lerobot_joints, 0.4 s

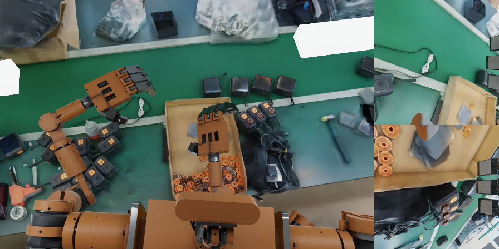R joints 109 -103 -143 -81 -80 49 42, 445 -54 104, 6 -45 -89, -66 65 -37, 91, tips -130 -41 141, -194 -141 126, -173 -173 123, -147 -199 110. L joints -100 -79 -123 100 -93 -88 -103, 492 317 221, -2 10 -99, 99 -14 -4, 114, tips -131 41 141, -208 171 111, -181 199 109, -155 226 96. Camera -46 55 1355, 39 2 -92, 6 -100 1
{"right_j1.pos": 108.5, "right_j2.pos": -103.2, "right_j3.pos": -143.0, "right_j4.pos": -80.7, "right_j5.pos": -80.2, "right_j6.pos": 49.2, "right_j7.pos": 42.1, "right_grip.pos": 79, "right_thumb_x.pos": -129.7, "right_thumb_y.pos": -40.6, "right_thumb_z.pos": 141.4, "right_index_x.pos": -194.3, "right_index_y.pos": -141.0, "right_index_z.pos": 125.6, "right_middle_x.pos": -173.3, "right_middle_y.pos": -173.2, "right_middle_z.pos": 122.9, "right_ring_x.pos": -147.5, "right_ring_y.pos": -198.9, "right_ring_z.pos": 109.8, "left_j1.pos": -99.6, "left_j2.pos": -79.3, "left_j3.pos": -123.2, "left_j4.pos": 99.8, "left_j5.pos": -93.1, "left_j6.pos": -87.7, "left_j7.pos": -103.4, "left_grip.pos": 95, "left_thumb_x.pos": -131.3, "left_thumb_y.pos": 41.3, "left_thumb_z.pos": 141.4, "left_index_x.pos": -207.6, "left_index_y.pos": 170.7, "left_index_z.pos": 111.1, "left_middle_x.pos": -180.9, "left_middle_y.pos": 199.2, "left_middle_z.pos": 108.6, "left_ring_x.pos": -154.7, "left_ring_y.pos": 226.2, "left_ring_z.pos": 96.5}

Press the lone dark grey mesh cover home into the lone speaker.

{"right_j1.pos": 109.4, "right_j2.pos": -103.6, "right_j3.pos": -143.3, "right_j4.pos": -82.6, "right_j5.pos": -78.0, "right_j6.pos": 49.8, "right_j7.pos": 38.8, "right_grip.pos": 80, "right_thumb_x.pos": -129.7, "right_thumb_y.pos": -40.6, "right_thumb_z.pos": 141.4, "right_index_x.pos": -195.6, "right_index_y.pos": -141.9, "right_index_z.pos": 125.3, "right_middle_x.pos": -174.4, "right_middle_y.pos": -174.0, "right_middle_z.pos": 122.5, "right_ring_x.pos": -148.5, "right_ring_y.pos": -199.8, "right_ring_z.pos": 109.5, "left_j1.pos": -99.6, "left_j2.pos": -79.3, "left_j3.pos": -123.2, "left_j4.pos": 99.8, "left_j5.pos": -93.1, "left_j6.pos": -87.7, "left_j7.pos": -103.4, "left_grip.pos": 94, "left_thumb_x.pos": -131.8, "left_thumb_y.pos": 41.3, "left_thumb_z.pos": 141.4, "left_index_x.pos": -207.6, "left_index_y.pos": 170.7, "left_index_z.pos": 111.1, "left_middle_x.pos": -180.8, "left_middle_y.pos": 199.1, "left_middle_z.pos": 108.5, "left_ring_x.pos": -154.8, "left_ring_y.pos": 226.3, "left_ring_z.pos": 96.3}
